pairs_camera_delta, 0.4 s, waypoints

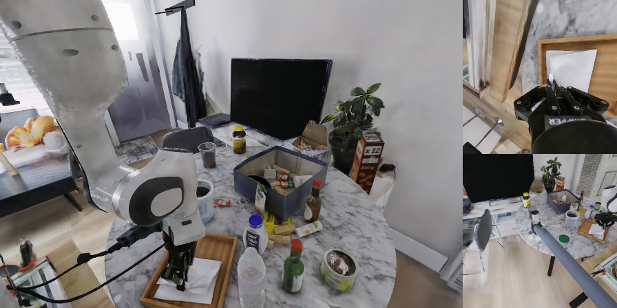R -125 327 502, -2 98 21, 27 -20 94, 9. Camera 572, -6 -88 -48

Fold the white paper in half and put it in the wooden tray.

position x=-2 y=+15 z=-3 rotation rx=-1.1 ry=+0.8 rz=-0.3 grip=-9
